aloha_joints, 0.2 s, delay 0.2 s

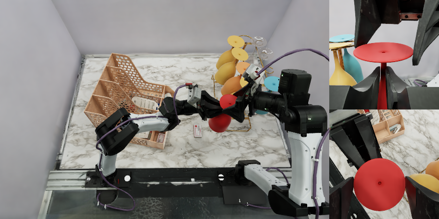R joints 3 57 89 -70 -44 -28, 190 -190 376, 53 72 -45, 80 -60 -2, 76. L joints -57 109 65 79 37 -23, 192 -182 335, -13 -88 46, -99 16 1, 10. Camera -167 46 973, 48 0 -88, -1 -100 0
[-0.988, 1.911, 1.141, 1.383, 0.640, -0.410, 0.12, 0.044, 0.993, 1.559, -1.225, -0.760, -0.490, 0.86]

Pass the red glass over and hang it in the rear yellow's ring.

[-0.988, 1.911, 1.141, 1.383, 0.643, -0.409, 0.33, 0.050, 0.992, 1.559, -1.226, -0.753, -0.490, 0.40]
